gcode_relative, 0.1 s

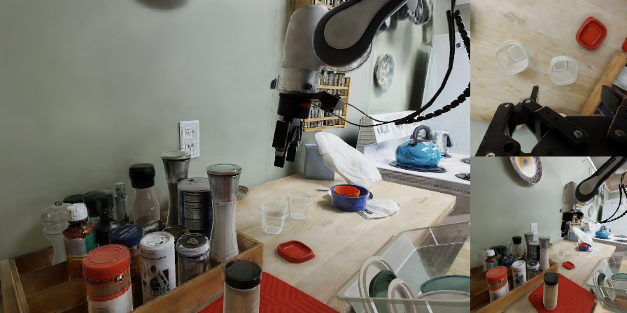R 457 246 171, 7 9 -99, -36 93 6, 88. Camera 61 764 325, 73 -65 -21, -67 -74 1

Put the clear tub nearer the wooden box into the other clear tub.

G91 G1 X0.8 Y3.0 Z-12.0 A-0.9 B0.6 C1.0 S88.4
